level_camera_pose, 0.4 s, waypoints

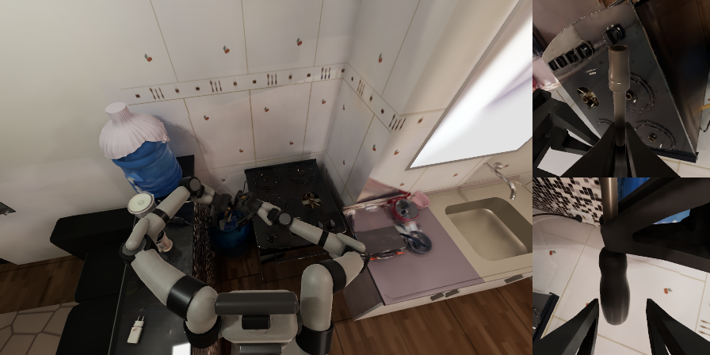R -140 876 593, -75 29 59, -34 -94 2, 38. L -177 888 545, 52 85 8, -82 48 30, 7. Camera 1159, -2 77 63, 100 3 0
R465719398425529559466406502038 L456722386552585508418548530007

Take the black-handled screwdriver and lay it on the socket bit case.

R463721401425529560465406502038 L456722386552585508418548530000
